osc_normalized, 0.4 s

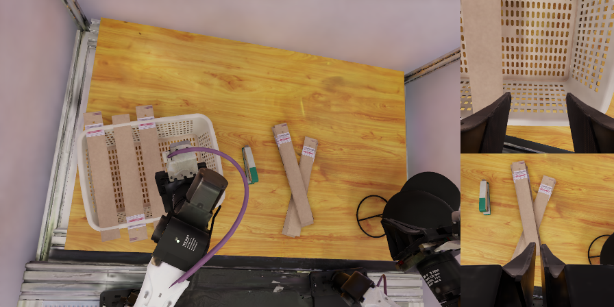R 225 -213 363, 80 4 -60, 7 -100 2, 4. L 308 184 165, 52 9 -85, 22 -98 3, 56. Camera 302 198 827, 13 -19 -97, -2 -98 19

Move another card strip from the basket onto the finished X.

[0.000, 0.000, 0.000, 0.000, 0.000, 0.000, 0.90, 0.024, 0.212, -0.010, 0.016, 0.009, -0.006, -0.34]
